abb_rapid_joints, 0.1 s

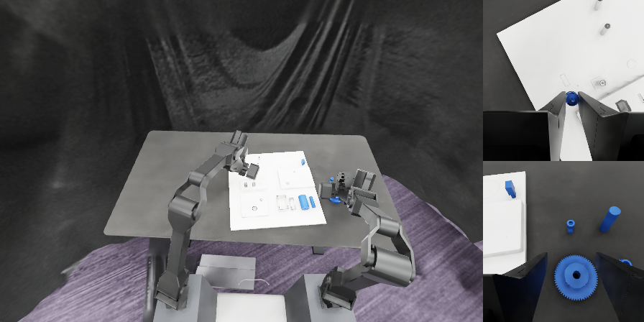R joints -21 89 42 2 -13 -11, 377 -357 69, 71 -5 -70, -8 -100 -2, 50. L joints -23 127 103 -44 0 1, 475 47 62, 35 -15 -92, -41 -91 0, 10. Camera -90 22 844, 62 2 -78, 0 -100 -2
T_ROB_R: MoveAbsJ [-21.5,89.1,41.8,1.6,-12.7,-10.9], vmax, fine, tool0;
T_ROB_R: g_MoveTo 49.6;
T_ROB_L: MoveAbsJ [-23.1,126.5,103.1,-44.1,0.3,1.2], vmax, fine, tool0;
T_ROB_L: g_MoveTo 10.1;

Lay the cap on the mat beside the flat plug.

T_ROB_R: g_MoveTo 49.7;
T_ROB_L: MoveAbsJ [-17.1,119.9,88.8,-36.3,0.2,0.7], vmax, fine, tool0;
T_ROB_L: g_MoveTo 3.6;
